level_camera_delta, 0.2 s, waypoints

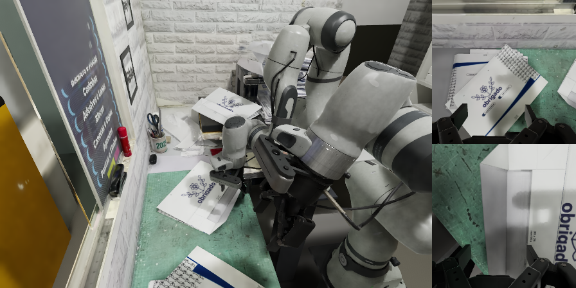R 71 747 759, 0 100 4, -90 -1 44, 87. L 95 418 325, -45 89 -7, -14 1 99, 88. Camera 810, 0 55 84, 100 0 0

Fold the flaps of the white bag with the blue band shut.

R498514502499500502499
